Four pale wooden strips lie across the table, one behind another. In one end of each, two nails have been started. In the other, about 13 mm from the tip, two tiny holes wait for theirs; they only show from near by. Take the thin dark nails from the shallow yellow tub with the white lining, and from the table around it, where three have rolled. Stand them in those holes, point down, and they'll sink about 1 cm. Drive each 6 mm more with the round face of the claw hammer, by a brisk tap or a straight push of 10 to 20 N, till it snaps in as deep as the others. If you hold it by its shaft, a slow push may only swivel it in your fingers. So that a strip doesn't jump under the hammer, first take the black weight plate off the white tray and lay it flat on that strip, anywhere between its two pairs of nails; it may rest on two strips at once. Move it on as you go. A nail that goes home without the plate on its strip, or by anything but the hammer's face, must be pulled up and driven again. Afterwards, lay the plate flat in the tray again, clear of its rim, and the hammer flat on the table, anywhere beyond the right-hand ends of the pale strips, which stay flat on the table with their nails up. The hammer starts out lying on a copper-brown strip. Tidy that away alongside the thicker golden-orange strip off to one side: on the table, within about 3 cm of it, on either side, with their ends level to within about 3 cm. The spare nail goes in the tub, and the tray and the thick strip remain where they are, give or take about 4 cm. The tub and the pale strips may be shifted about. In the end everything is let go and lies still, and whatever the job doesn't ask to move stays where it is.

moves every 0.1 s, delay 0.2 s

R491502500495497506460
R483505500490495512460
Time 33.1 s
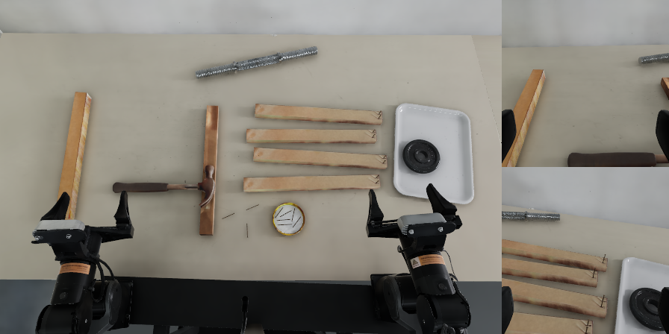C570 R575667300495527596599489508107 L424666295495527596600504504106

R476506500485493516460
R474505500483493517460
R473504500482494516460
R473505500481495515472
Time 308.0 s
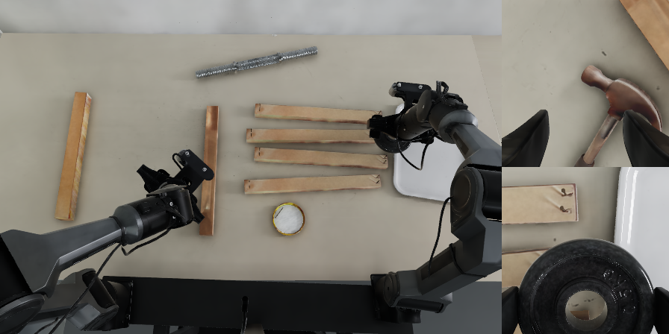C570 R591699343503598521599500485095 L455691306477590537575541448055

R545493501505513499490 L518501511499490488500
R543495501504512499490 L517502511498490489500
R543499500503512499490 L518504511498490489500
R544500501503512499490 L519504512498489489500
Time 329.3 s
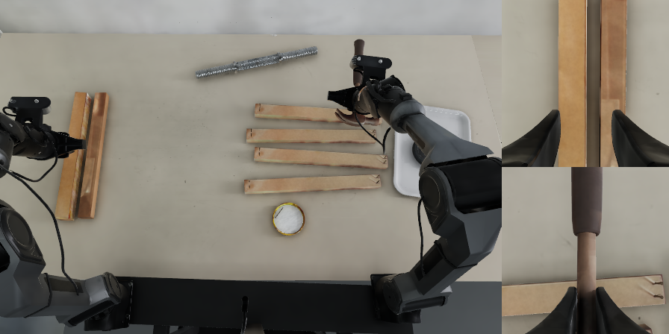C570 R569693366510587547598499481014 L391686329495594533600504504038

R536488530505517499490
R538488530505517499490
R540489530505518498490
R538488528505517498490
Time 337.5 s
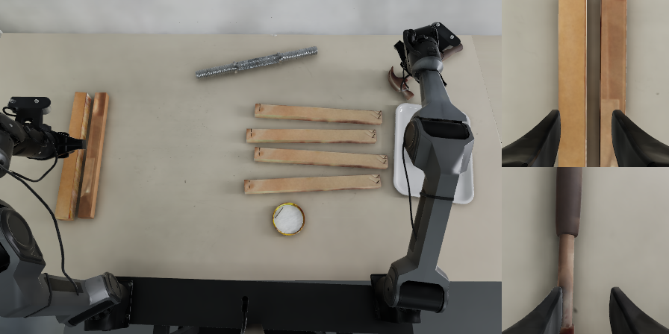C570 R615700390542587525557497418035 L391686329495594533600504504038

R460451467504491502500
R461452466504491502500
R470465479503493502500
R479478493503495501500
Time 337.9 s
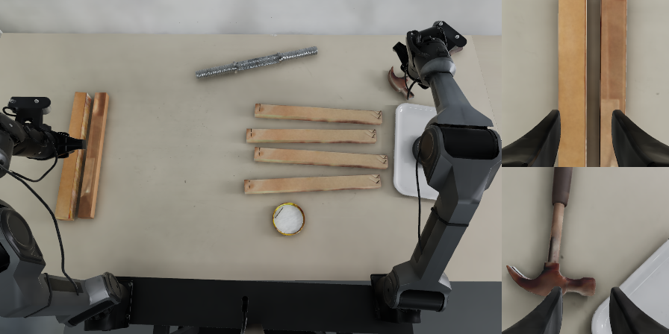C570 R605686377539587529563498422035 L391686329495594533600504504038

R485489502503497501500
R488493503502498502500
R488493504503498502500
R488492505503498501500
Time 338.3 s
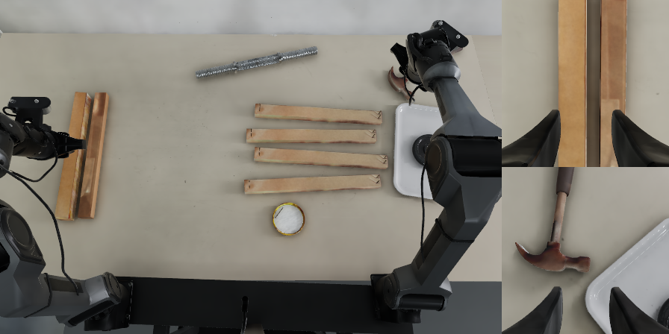C570 R603682374538587530565498424035 L391686329495594533600504504038

R491492505503498501500
R493495504
R496497503
R499498502
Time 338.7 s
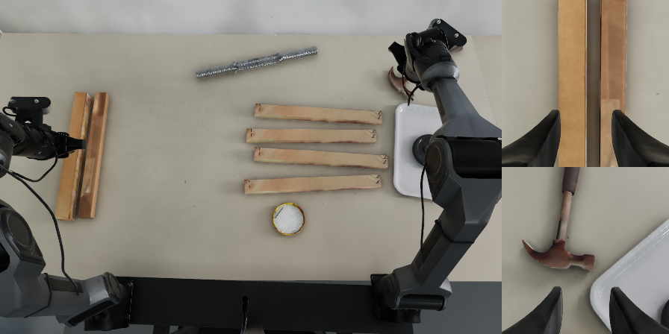C570 R600681375537587533566500425035 L391686329495594533600504504038

R500498501
hold
hold
hold
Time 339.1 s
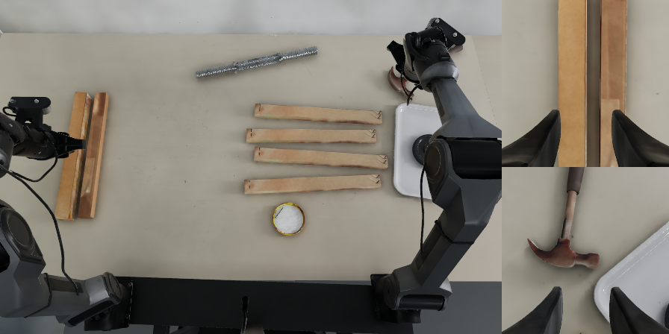C570 R600680375537587533566501425035 L391686329495594533600504504038

hold
hold
hold
hold
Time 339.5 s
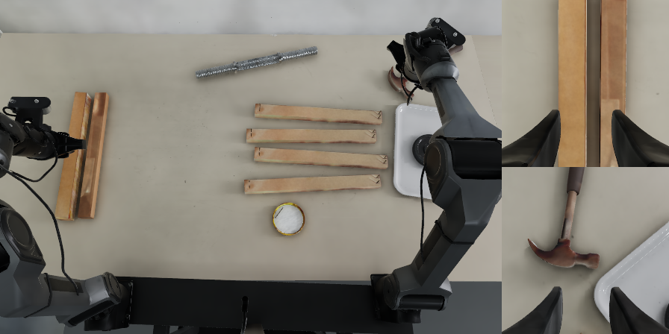C570 R600680375537587533566501425035 L391686329495594533600504504038

hold
hold
hold
hold
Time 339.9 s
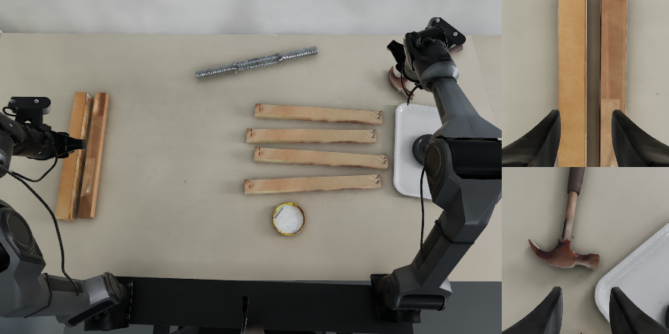C570 R600680375537587533566501425035 L391686329495594533600504504038

done
